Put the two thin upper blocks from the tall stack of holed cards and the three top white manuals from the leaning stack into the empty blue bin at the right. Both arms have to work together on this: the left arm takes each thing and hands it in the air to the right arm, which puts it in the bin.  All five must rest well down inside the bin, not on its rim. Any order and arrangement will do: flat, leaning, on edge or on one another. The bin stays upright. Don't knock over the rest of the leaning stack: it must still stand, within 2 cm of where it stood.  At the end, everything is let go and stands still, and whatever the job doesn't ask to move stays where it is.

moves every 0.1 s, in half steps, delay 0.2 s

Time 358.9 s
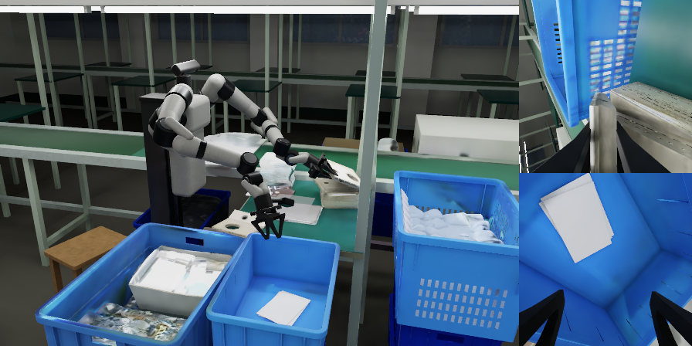C519 R512672580527589462551454428070e424592615 L580659691584552484449585509016e502615767

L503486501500500496485
L503490501
L503488501
L503490501
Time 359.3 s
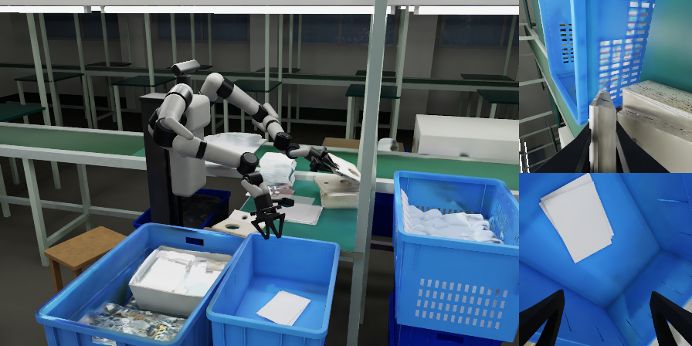C519 R512672581527589462551454428070e424592615 L581653691584551484449586509016e503611768

L503490501
L502490499
L501492497
L501494497
L502496499
hold
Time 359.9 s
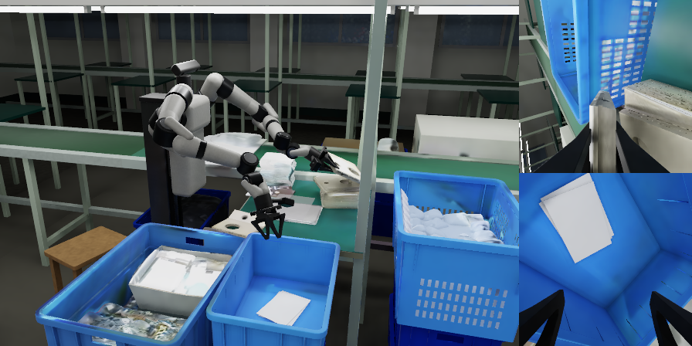C519 R512672581527589462551454428070e424592615 L581653691585551484450586509016e503611768

hold
R504494511503494497500 L492492495496504501490
R508490521504488494500 L484484491492508503490
R510486526504486492500 L479482491491510503490
R507486525502486493500 L483484495491510505490
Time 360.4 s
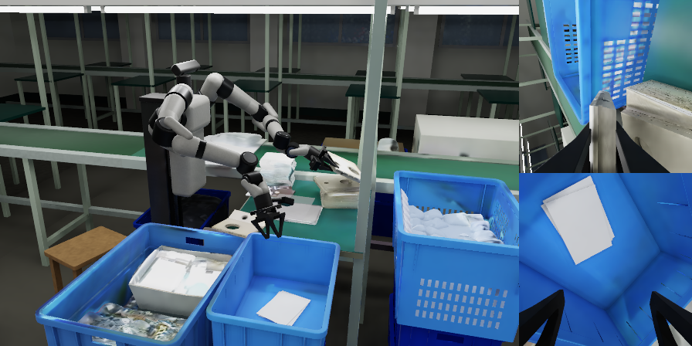C519 R512671582529589464552454428070e423591615 L580651690585550482451587509016e503610769

R508488523502486493500 L482488498493508505490
R508486521502486493500 L482494498494508507490
R508486521502488493500 L483498494492510507490
R509484524504486492500 L483498494492510507490
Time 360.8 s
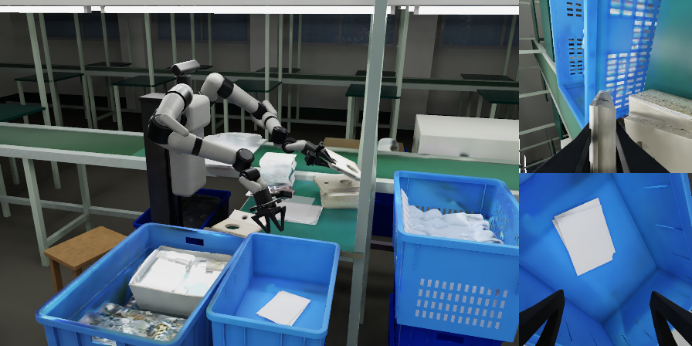C519 R514669588536588470557454432070e420589615 L576647688583549474451587508016e502609773

R512484526504486492500 L482502498492508507490
R508486523502488493500 L483502495491508505490
R508488523502488493494 L483504495491510505490
R509488524504486492494 L483506495492510507490
